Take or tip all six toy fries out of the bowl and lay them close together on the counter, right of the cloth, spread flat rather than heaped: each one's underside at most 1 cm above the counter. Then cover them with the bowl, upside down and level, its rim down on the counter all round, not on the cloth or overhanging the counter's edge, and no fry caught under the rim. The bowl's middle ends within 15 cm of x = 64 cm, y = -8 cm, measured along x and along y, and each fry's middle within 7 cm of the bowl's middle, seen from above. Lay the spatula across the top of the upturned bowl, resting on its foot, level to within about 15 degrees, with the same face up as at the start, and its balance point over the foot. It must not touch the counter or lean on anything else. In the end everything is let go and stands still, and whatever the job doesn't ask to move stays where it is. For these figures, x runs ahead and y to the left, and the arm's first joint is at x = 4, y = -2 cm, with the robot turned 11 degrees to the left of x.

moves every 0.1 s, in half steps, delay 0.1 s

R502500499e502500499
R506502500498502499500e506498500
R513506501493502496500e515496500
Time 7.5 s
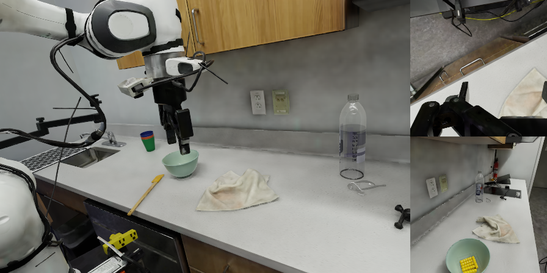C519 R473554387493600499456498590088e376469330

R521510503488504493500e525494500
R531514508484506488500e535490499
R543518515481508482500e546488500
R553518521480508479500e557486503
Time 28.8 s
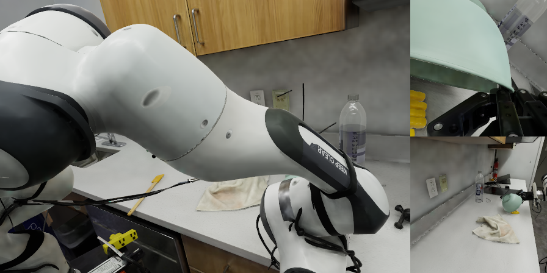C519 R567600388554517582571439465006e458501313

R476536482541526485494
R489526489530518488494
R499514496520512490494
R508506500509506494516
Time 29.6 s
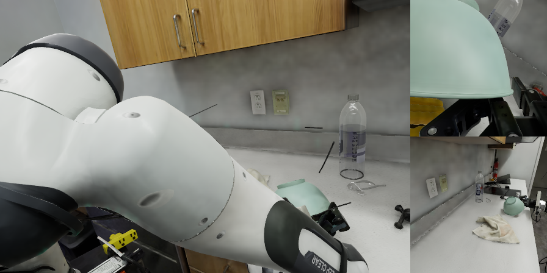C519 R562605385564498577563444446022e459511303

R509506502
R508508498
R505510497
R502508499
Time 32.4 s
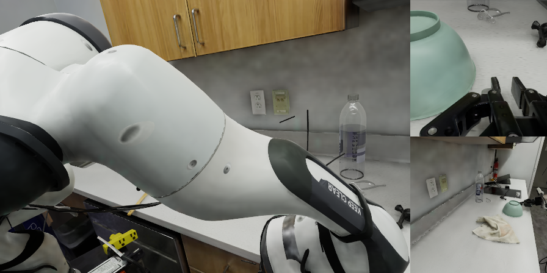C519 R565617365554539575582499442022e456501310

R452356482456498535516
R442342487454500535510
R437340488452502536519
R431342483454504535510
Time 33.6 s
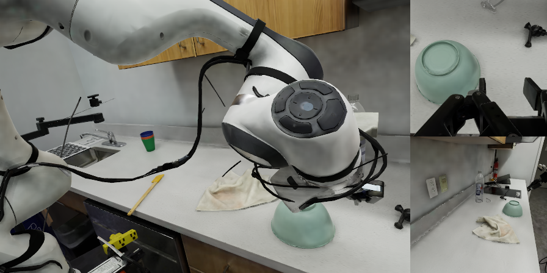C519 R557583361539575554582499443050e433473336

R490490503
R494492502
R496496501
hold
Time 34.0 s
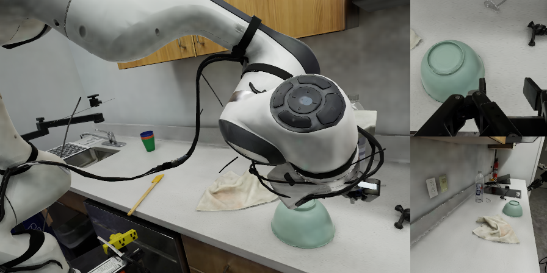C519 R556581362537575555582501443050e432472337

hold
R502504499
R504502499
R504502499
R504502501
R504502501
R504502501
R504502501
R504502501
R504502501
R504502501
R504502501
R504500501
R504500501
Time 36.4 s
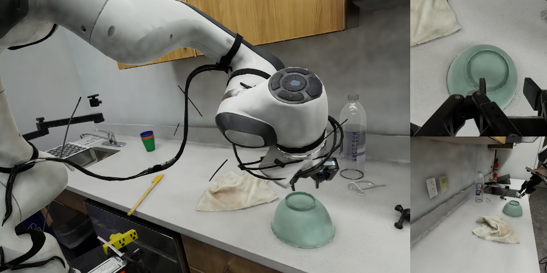C519 R545589389518583552598488484050e433472344

R329566716449362458500e476494573
R309562711452350453500e468494575
R361540637467392463500e472494551
R349536630473386462500e466492549
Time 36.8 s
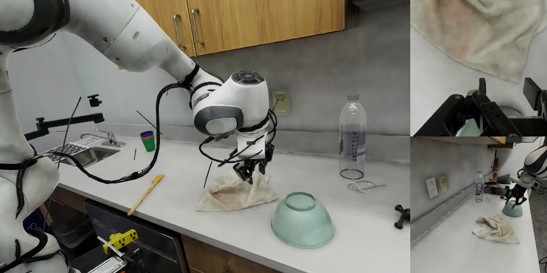C519 R519599425502593537580476555050e432472355

R327534628474370457500e459492548
R284538645474346451500e449492555
R330524608482386463500e455492541
R312522603486382464500e450492538
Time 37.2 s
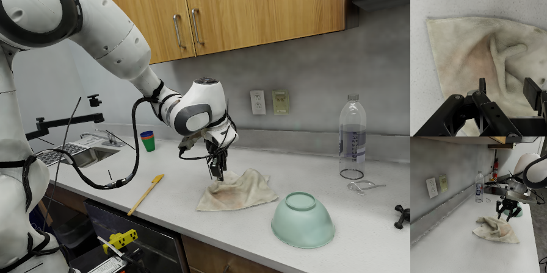C519 R491605447499597524524477594050e428472363

R304520586490370461500e447490533
R273520586491354459500e439490533
R248520579493352460500e434490530
R255516558496360464500e434490524
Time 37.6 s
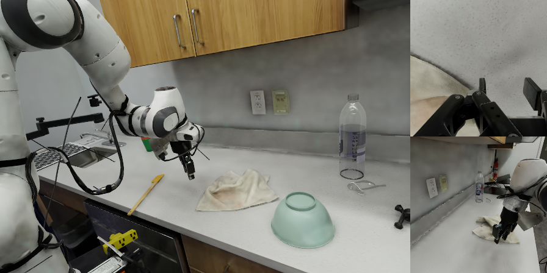C519 R460609464502598518457485589050e423472371

R281512532500376469500e438490515
R323508513501394475500e446490506
R367502499503416481500e454488498
R417496491504442484500e464488491
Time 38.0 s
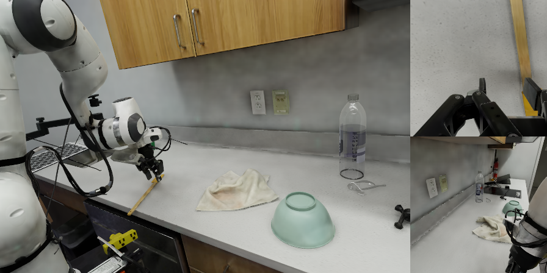C519 R425613471504598518412495547050e416472376

R460492488505466488500e475488486
R489488489504482493500
R499488488505490495500
R501488489505492497500
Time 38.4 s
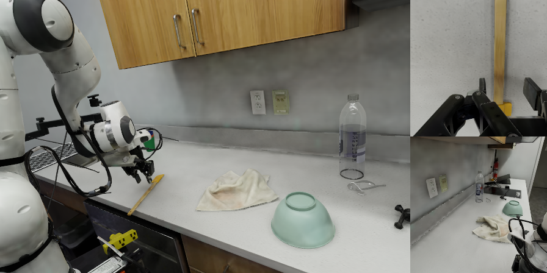C519 R418614472505598518405499531050e414472377

R501488489505494497500
R501488487505494497500
R503488487503496497500
R501490489
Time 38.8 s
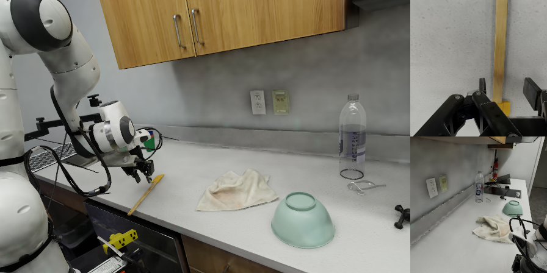C519 R418613471505598520404499529050e413472376

R500494494
hold
hold
hold
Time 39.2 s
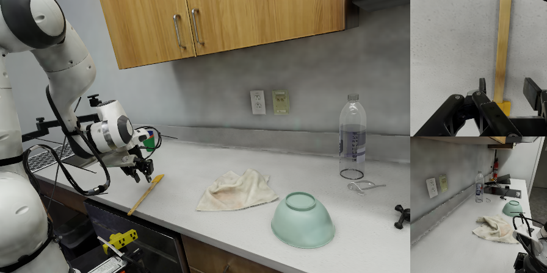C519 R418612470506598521404500528050e411471374

R499502504
R499502504
R499502504
R499502504
R497502505
R497502505
R497502505
R499502504
R499502504
R499502504
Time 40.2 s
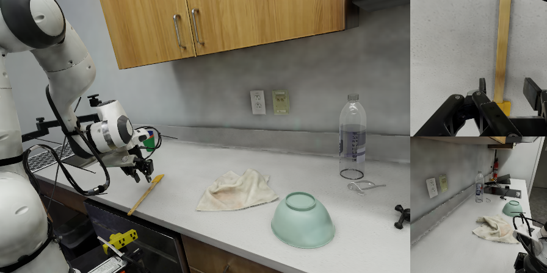C519 R418612470506598521404500528050e411471374

R499502504
hold
hold
hold
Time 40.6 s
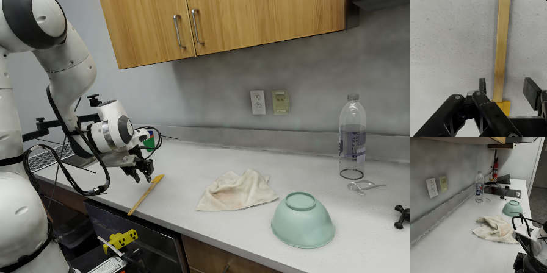C519 R418612470506598521404500528050e412471374

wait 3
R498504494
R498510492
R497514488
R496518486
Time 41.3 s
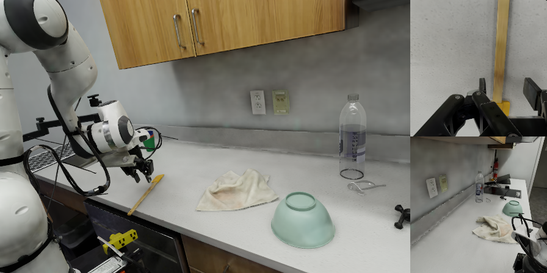C519 R418613470505598521404499528050e412471375

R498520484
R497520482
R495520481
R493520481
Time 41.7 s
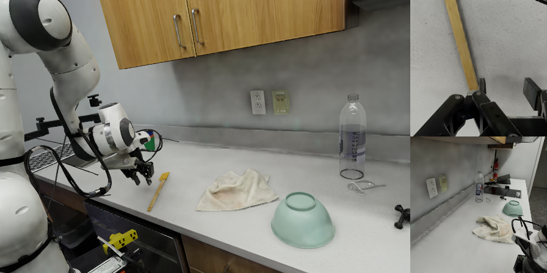C519 R417615469505598520404499527050e413472376

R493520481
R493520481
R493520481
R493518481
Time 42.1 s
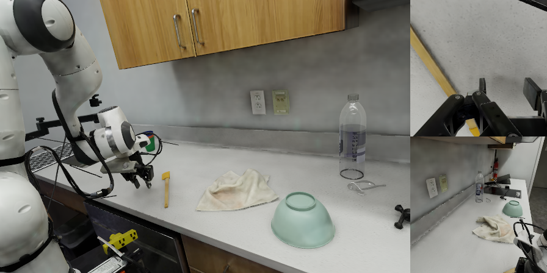C519 R417618467505598520404499527050e414472377

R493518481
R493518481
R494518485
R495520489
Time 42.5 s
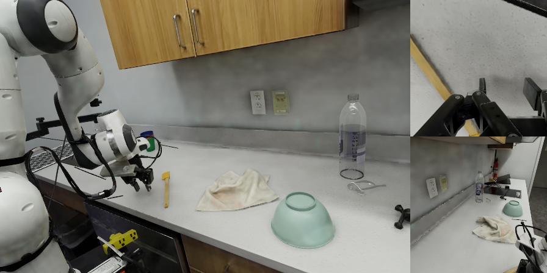C519 R416620466505598520404500527050e415473378

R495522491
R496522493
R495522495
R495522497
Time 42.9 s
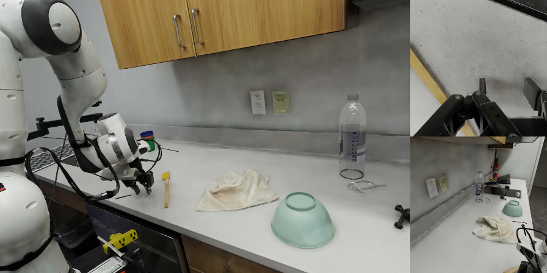C519 R416623465505598520404500527050e416474380

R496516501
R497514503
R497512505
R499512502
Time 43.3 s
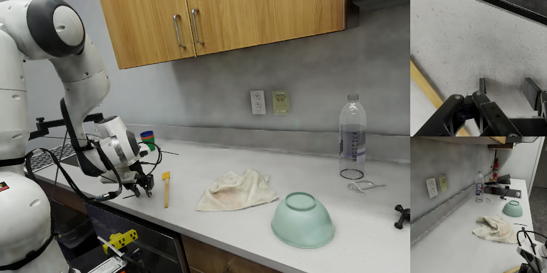C519 R416625464505598520404500527050e416475382

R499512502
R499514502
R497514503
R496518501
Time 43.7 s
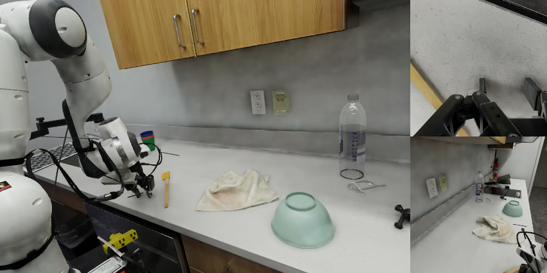C519 R416626464505598520404500527050e417476383

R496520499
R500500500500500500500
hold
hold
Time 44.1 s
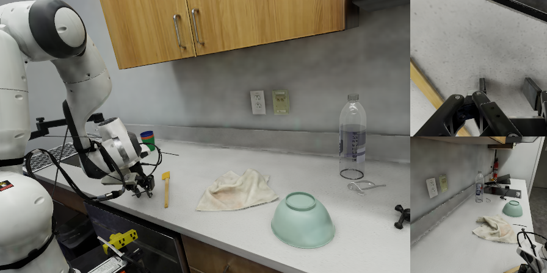C519 R416626465506598521404500527050e416476383

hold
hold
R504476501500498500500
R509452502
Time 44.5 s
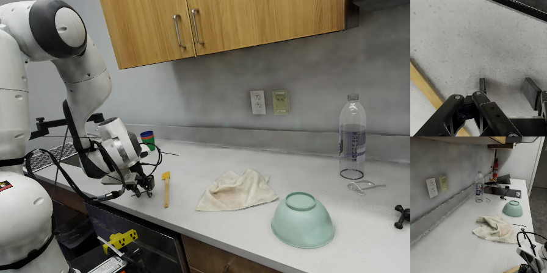C519 R416626465505598521404499527050e417476383

R529444507499486498500
R552442507498476494500
R572456507498466492500
R577472510498464494500
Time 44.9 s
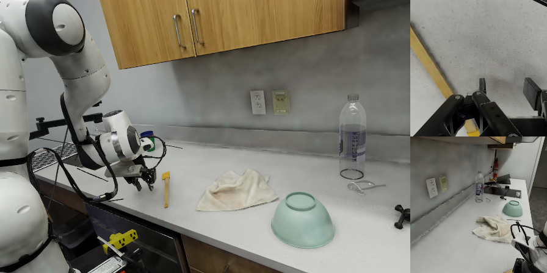C519 R419620468502597522402497519050e418474379

R572484512497466495500
R558492513497470497500
R541496514498474499500
R529500515498478501500
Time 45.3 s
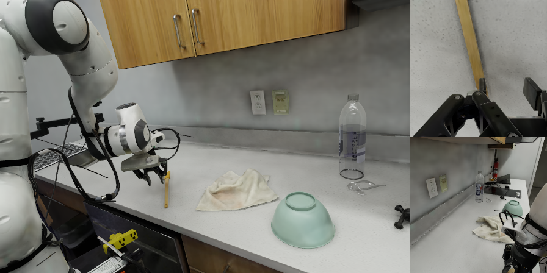C519 R431616470501597523400500503050e423474376

R524500512496482501500
R519502509496486501500
R519500507496488501500
R516500506498488501500
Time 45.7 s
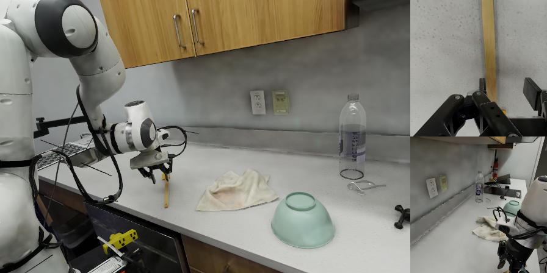C519 R435616472499597523400500494050e427476375

R516500506498490501500
R516500504498490499500
R511502501496494499500
R504502501
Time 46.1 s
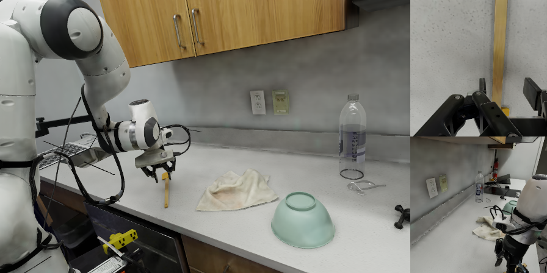C519 R437616473497597523401500489050e429476375

hold
hold
hold
hold
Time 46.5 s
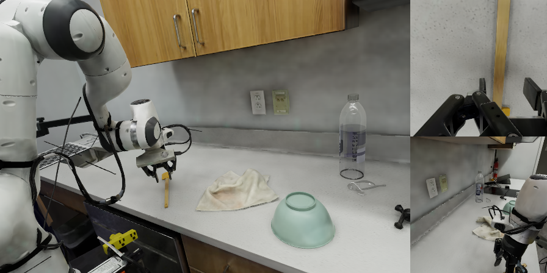C519 R438616474497597522401500488050e430477375

hold
hold
hold
hold
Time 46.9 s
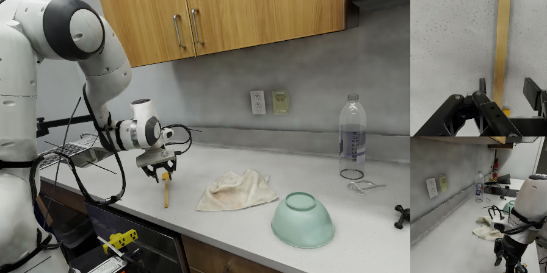C519 R438616473497598521401500488050e430477375

R501506498
R500510494
R502516491
R503520489
R505522486
R505522486
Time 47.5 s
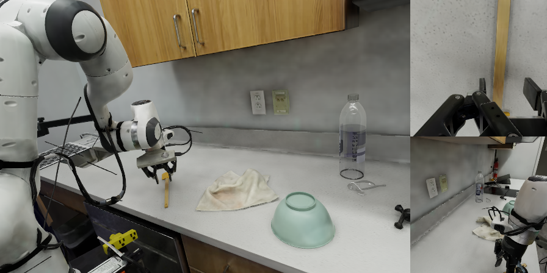C519 R438618472497598520401499487050e430477376

R503522489
R501522489
R501522489
R499520490
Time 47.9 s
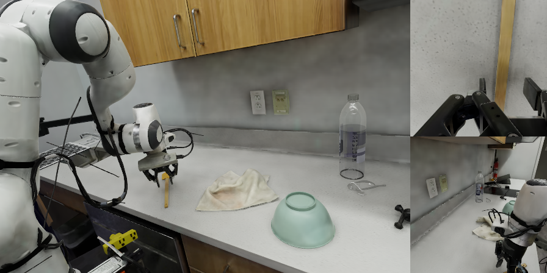C519 R438620471497598519401499486050e432478376

R499520490504504499500
R499520490504504499500
R499520490506504498500
R498518492506504498500
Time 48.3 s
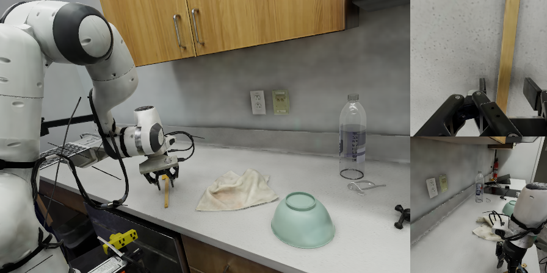C519 R439623469497598518401499486050e433479377

R496516493506504500500
R497514495506504500500
R497514497506504498500
R498514499506504498500
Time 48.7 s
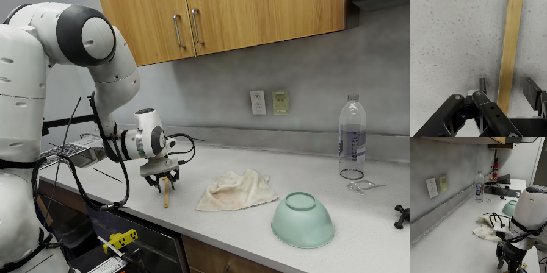C519 R439625468496598518401499485050e433480378

R496516499506506498500
R496514501506506500500
R496516501506504500500
R500500500500500500500
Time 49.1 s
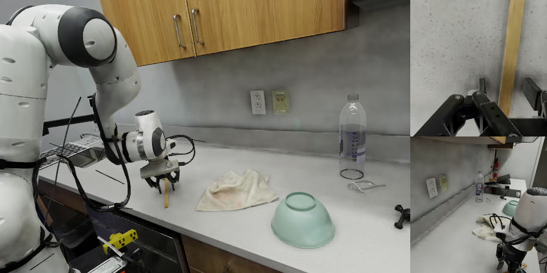C519 R439626469497598518401500486050e433481379

hold
hold
hold
hold
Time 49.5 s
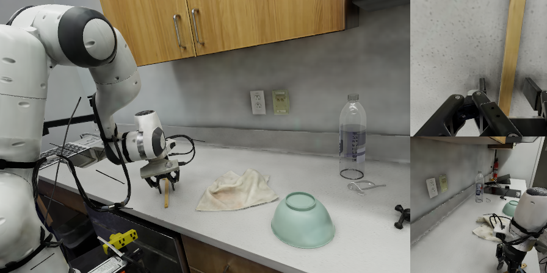C519 R439626469497598518401500486050e433481379

hold
R502496499500500500479
R502494499500500500479
R502492499500500500460
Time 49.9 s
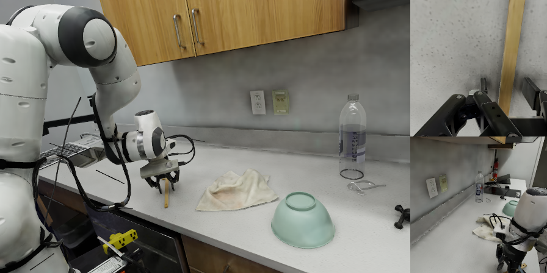C519 R439626469497598518401500485043e433481379

R501492496500500500462
R501492496500500500471
R501494496500500500481
R501494496500500500485
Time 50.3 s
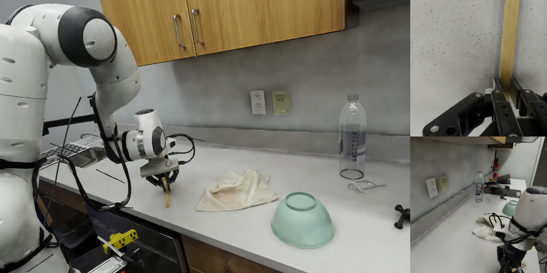C519 R439625469497598518401500486015e434481379

R501496496500500500485
R499496496500500500485
R499496496
R499496496
R501496496
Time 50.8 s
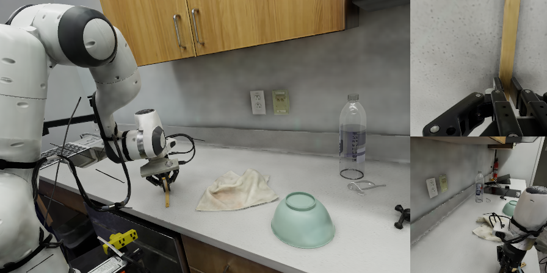C519 R439625469497598518401499485015e434480379

R500496494
R502468493
R502440493
R511410487
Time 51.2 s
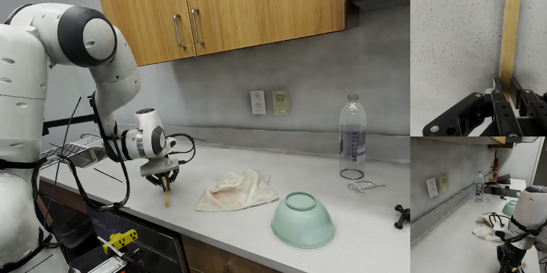C519 R439624469495598519401498486015e433480377

R520394480
R530396467498500494490
R540406458498500492490
R533438462498500492490
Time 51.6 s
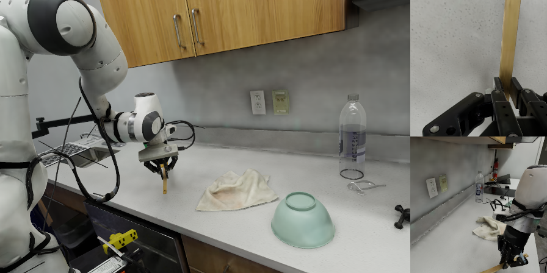C519 R441609469493598520401496486015e427474369

R525468470497500490490
R514488482498500492490
R506496492
R505496497
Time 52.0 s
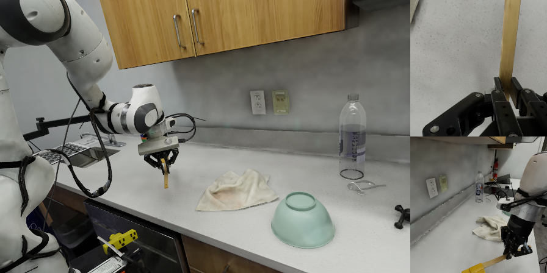C519 R443604465496598518401499485015e419470365

R508494500
R508494500
R506496500
R502496501
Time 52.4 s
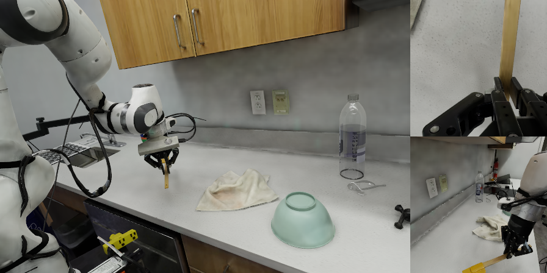C519 R444604465497598518401499485015e419469365

hold
hold
hold
hold
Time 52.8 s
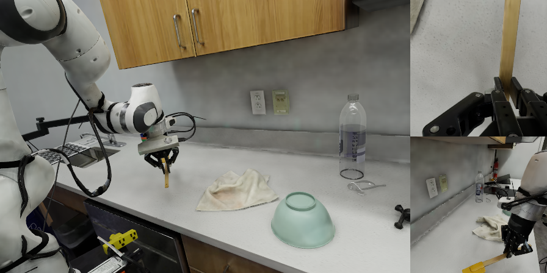C519 R444603465497598518401500485015e418469365

hold
R550498486500516500490e509500494
R677488435500558500490e523500477
R836474341502612499490e537500455
R795476356502596499490e537502459
R689484401502562501490e532504473
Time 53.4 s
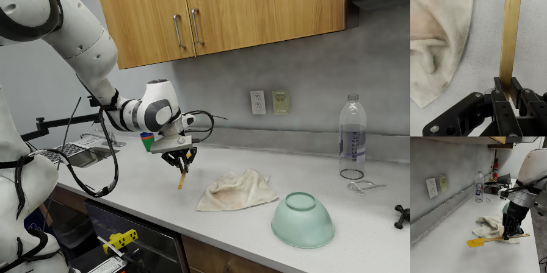C519 R471601452505598518401502515015e419469362

R718476331503588505490e533504460
R771458224505626505490e529502445
R738462247503608503490e524502450
R651478324501568504490e524504465
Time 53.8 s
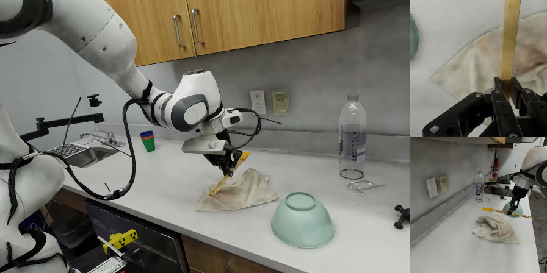C519 R509597422514598516420502559015e422469356

R617480319503572505490e519504464
R590480341505570505490e513502470
R570484369503554503490e510502475
R539492421501532504490
